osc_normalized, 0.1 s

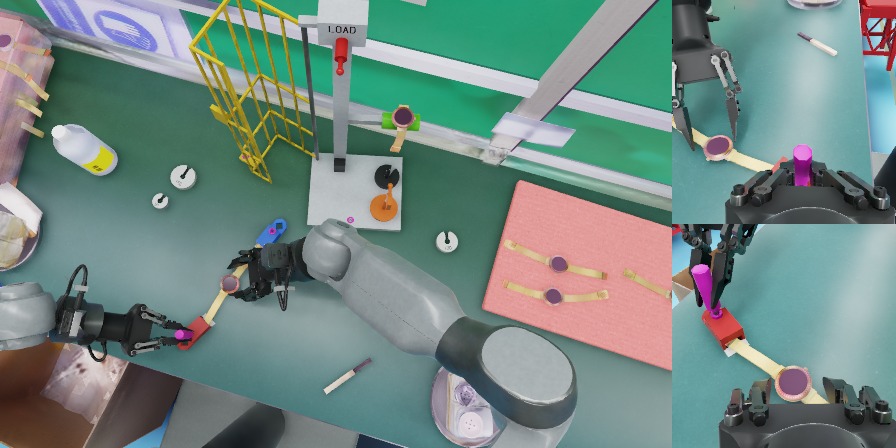R 346 103 20, -28 64 -72, 91 42 1, 56. L 221 141 57, 12 -71 -69, -99 -16 0, 17. Camera 295 -137 997, 23 7 -97, 28 -96 0

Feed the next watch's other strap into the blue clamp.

[0.000, 0.000, 0.000, 0.000, 0.000, 0.000, -0.26, -0.001, 0.001, -0.013, 0.000, 0.000, 0.000, 1.00]
